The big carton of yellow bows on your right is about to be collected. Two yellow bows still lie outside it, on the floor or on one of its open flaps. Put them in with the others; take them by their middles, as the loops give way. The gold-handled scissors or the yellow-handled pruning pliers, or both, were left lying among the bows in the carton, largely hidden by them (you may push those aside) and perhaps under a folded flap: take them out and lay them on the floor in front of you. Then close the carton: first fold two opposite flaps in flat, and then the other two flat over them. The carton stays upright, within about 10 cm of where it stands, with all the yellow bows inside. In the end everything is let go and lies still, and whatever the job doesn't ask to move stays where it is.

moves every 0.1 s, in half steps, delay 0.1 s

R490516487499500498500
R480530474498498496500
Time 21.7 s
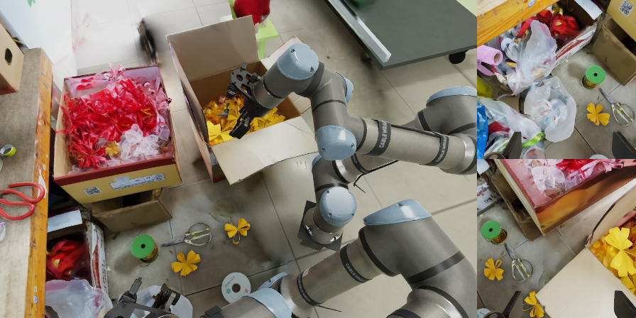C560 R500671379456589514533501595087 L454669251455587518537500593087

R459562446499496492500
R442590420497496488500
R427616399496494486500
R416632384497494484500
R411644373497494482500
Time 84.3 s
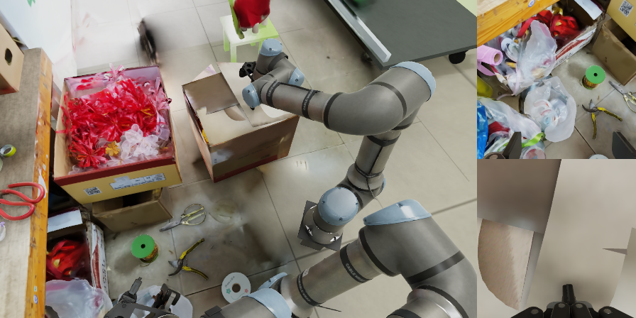C560 R518740456483598498576514564000 L454669251455587518537500593087

R508480494502504499514
R516460487504506498508
R530420472507512497525
R542386460509518496525
R554354449513522495538
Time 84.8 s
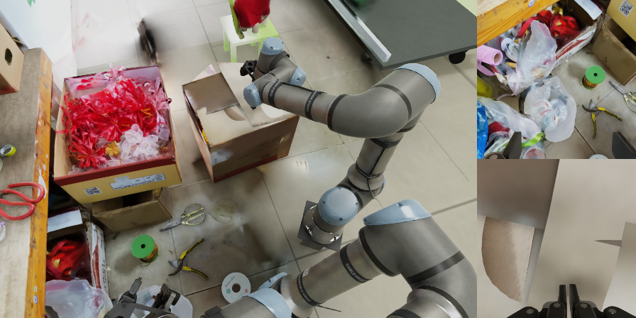C560 R519736455483599500578513562009 L454669251455587518537500593087

R564332440515526494534
R568320436517528493540
R571312433517528493539
R568316436517528495540
R567322437517526495535
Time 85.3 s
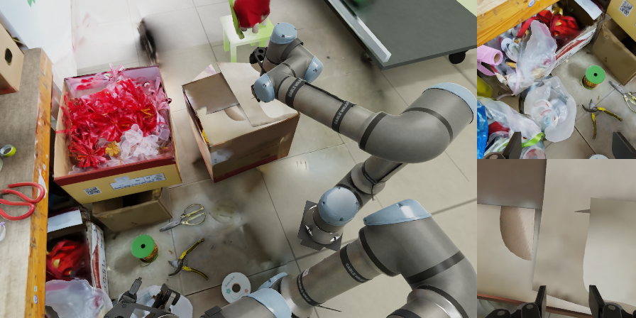C560 R528712446488599510585506552047 L454669251455587518537500593087

R556352448516522496537
R547378456512518497527
R531418471507512497519
R520448481506508498511
R511470489
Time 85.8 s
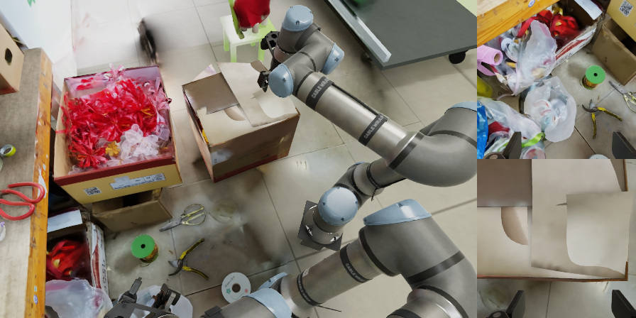C560 R536691439491598518591500542085 L454669251455587518537500593087

R507484495
R503490497
R502494499
hold
hold
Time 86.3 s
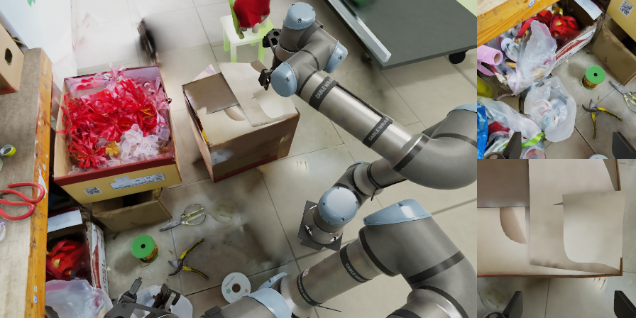C560 R537689438492598519591499541087 L454669251455587518537500593087

hold
hold
hold
hold
hold
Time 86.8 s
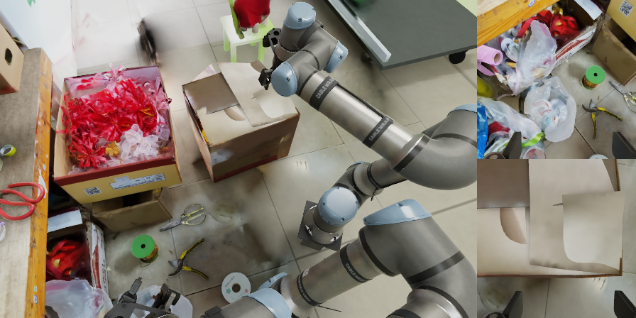C560 R537688438492598519591499541087 L454669251455587518537500593087

hold
hold
hold
hold
hold
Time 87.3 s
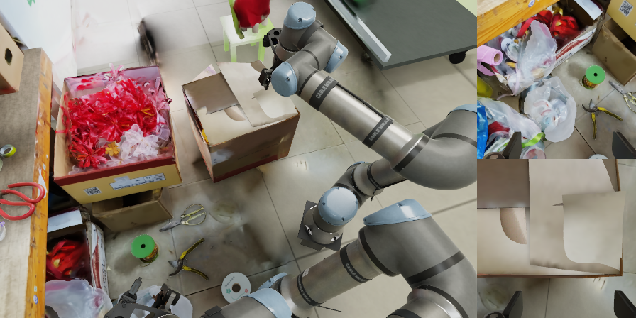C560 R537688438492598519591499541087 L454669251455587518537500593087

hold
hold
hold
hold
hold
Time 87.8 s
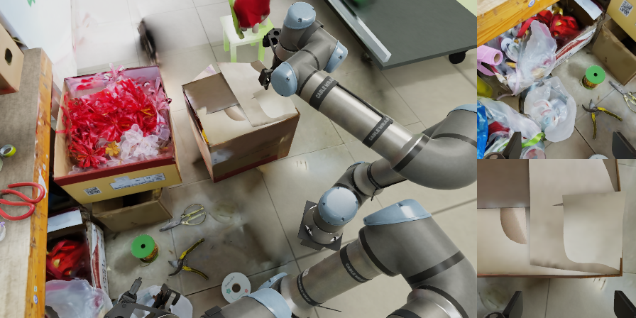C560 R537688438492598519591499541087 L454669251455587518537500593087

done
